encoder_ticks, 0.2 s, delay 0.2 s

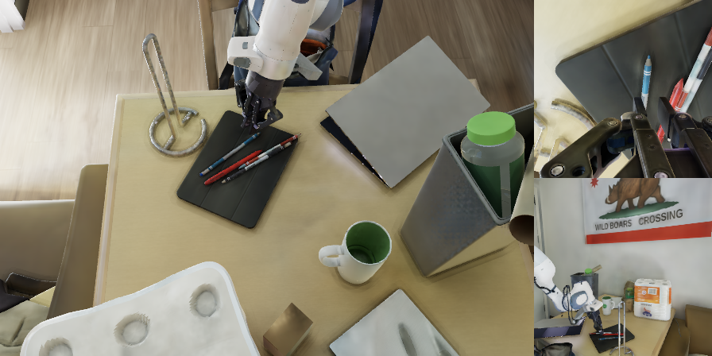R joints 20 41 -20 -107 -7 159 53, 694 -8 68, 25 -23 -94, 67 74 0, 19. Camera 1281 112 974, -45 -6 -89, -14 99 0
2280,2516,1821,835,1966,3862,2655,19

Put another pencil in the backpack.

2283,2517,1820,832,1965,3867,2659,19
